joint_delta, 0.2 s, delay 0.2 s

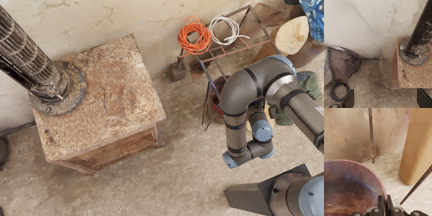R joints -88 -208 -93 76 71 18, 439 -564 -377, 69 -31 -66, -41 -91 0, 8. L joints -44 -53 -111 -85 71 42, 370 424 511, 47 1 -88, 0 -100 -1, 88. Camera 166 -10 1050, 24 -10 -97, -38 -93 0

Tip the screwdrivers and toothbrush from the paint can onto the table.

R501465515521498501492
